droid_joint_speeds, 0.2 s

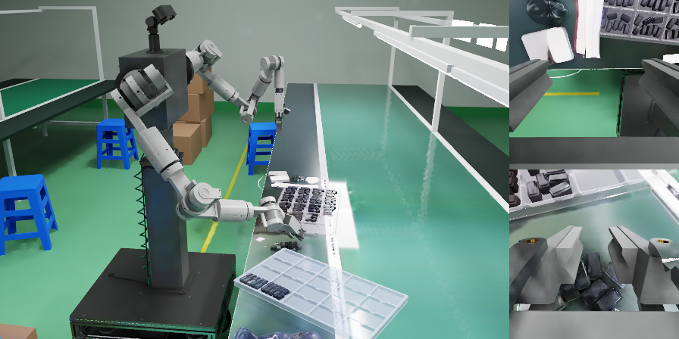R joints 125 -69 -127 -58 79 41 -53, 505 -116 39, 29 66 -70, 92 -40 0, 24. L joints 49 67 -84 -111 -49 139 -49, 400 481 299, 2 -1 -100, -1 -100 1, 74. Camera 511 -1775 923, -10 93 -34, 99 10 0

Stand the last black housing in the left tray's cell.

[0.00, 0.00, 0.00, 0.01, 0.01, 0.00, -0.01, 0.66, 0.00, 0.00, 0.00, 0.00, 0.00, 0.00, 0.00, 0.00]
